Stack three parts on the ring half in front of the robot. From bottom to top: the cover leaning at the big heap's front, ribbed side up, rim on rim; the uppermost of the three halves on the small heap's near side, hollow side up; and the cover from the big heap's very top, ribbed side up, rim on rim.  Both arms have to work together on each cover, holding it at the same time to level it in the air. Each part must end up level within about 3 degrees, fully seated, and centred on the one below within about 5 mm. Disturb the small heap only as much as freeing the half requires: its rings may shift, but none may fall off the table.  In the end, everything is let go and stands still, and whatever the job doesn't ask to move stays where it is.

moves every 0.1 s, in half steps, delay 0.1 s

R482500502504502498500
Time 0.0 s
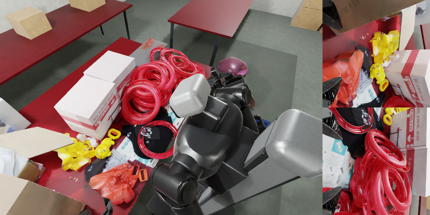C552 R557716454420558518523500597093e626699363 L424716279454558568585504553092e533699241

R463500504508506497500
R431500503514508497493
R411500506520512497493e499500499
R381498503524514495488e500502511
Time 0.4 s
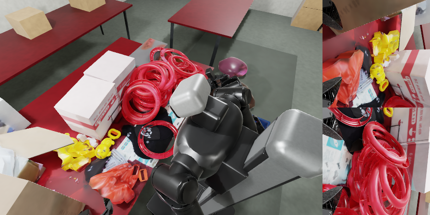C552 R549716457424558529530491595090e623700362 L424716279454558568585504553092e533699241

R370504498525514491491
R354498497528512494487
R349496499530514495491
R347496498528514494487e429534587
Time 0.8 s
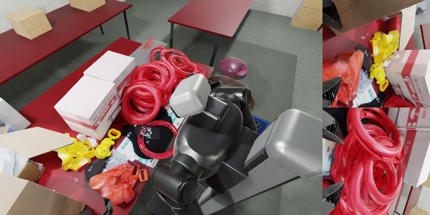C552 R526717461434555551542470586077e619703368 L424716279454558568585504553092e533699241

R344496495528512494491e405536589
R351496499528512494488
R354500499525512494491
R377500499522512494490
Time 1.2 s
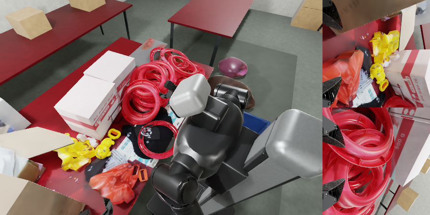C552 R499717463445546570550451571064e600710381 L424716279454558568585504553092e533699241

R397498498518510495494
R431500500513506495495
R452498501510504498500e456498514
R477498503506502500500
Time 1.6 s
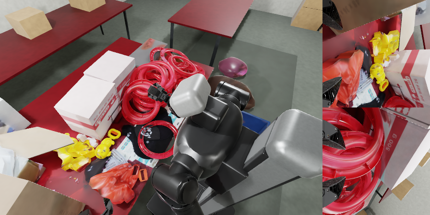C552 R482717463451539578553442562056e582712384 L424716279454558568585504553092e533699241

R489500497
hold
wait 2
R498512514
R496526527
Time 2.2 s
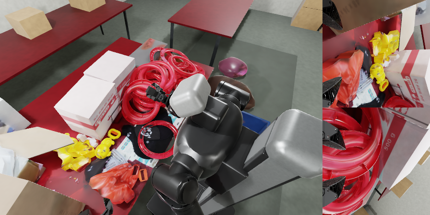C552 R479717464451537579553441561055e581712385 L424716279454558568585504553092e533699241

R502542544
R505550549
R512546542e515494525
R512536531e516494529
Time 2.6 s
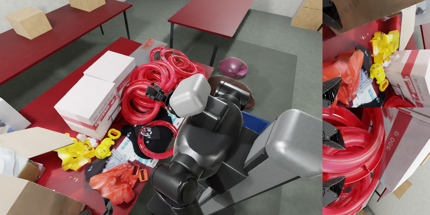C552 R478724471451537579553441561055e581711386 L424716279454558568585504553092e533699241

R506516520501502499468
R503506508501502499468
R502500504500500500476
R501502501500500500483e504498510
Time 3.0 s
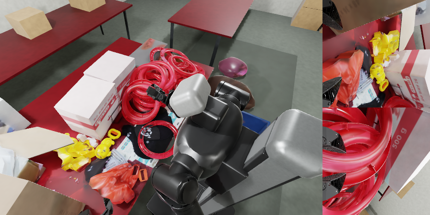C552 R479728474452537580553440560041e583711389 L424716279454558568585504553092e533699241

R501502501500500500483
R500500500500500500483
hold
R500492497 L506504520500502500500
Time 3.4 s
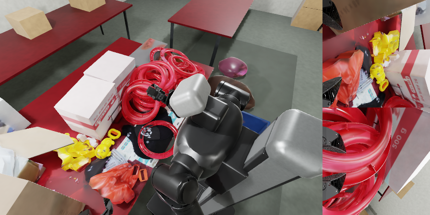C552 R479728475452537579553440560041e584710390 L424716279454558568585504553092e533699241

R500482494 L511508538501504499500
R497462492 L523514569503506497500
R493446490 L529520588504508496500e513492493
R494436480499496501490e491490530 L538524616506512494492e508490488
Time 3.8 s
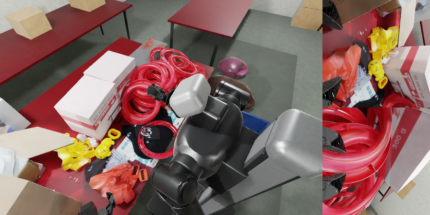C552 R480725473453539579553440560041e583710391 L426718289456557569586503552092e534700243

R498434468496494502490e491490536 L544530628503514494492
R507462449489488500490 L549528640506516494489
R517498430480482498490 L549526643506516494492
R529530423476482496490 L546524643506516494491e462510497
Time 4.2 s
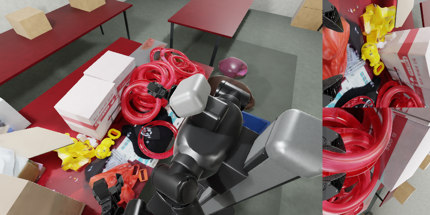C552 R481717465449545573549444568041e584709396 L433724313464557574589498545083e533700243

R532538426476482496490 L549522646506516494494e452512498
R534544427476482496490 L550526642506516494492
R534544430477482495490 L549524643507516496494
R532544428477484495490 L547526642506516494492
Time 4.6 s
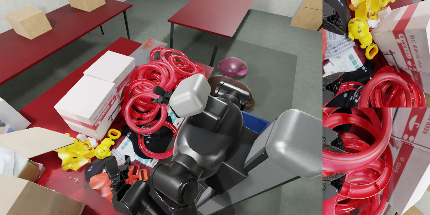C552 R487726449442558557537457582041e593709394 L442729340472555578593494537075e525704246

R531542433479484496490 L547526642506516494494
R524538440483486498490 L546524638506516494493e443526554
R524534448484490496490 L546526635506514494495e446522556
R517526456487490496490 L538522614504512496494
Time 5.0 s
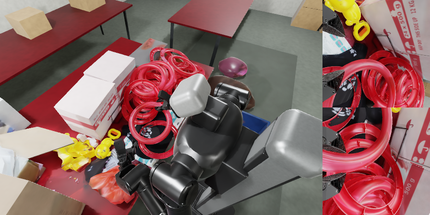C552 R492734436438567541526468591041e602708391 L450735367482554582595489528067e516709256

R513520466490492499490 L536516598504512496500
R509512479494494500490e517498485 L523510569503508497500
R508510483496496499490 L514506546
R501502490 L506502522e482500505
